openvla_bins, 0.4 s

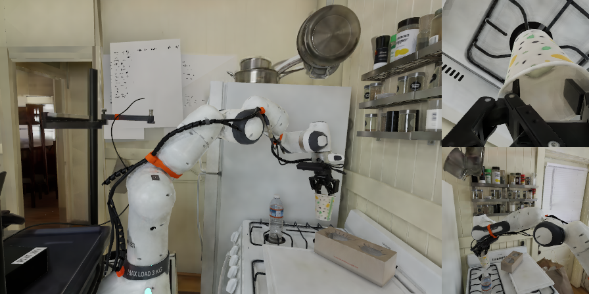R 473 234 994, 11 99 5, -48 1 88, 52. Camera 488, 5 -99 -9

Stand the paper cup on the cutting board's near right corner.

128 128 128 128 128 128 152
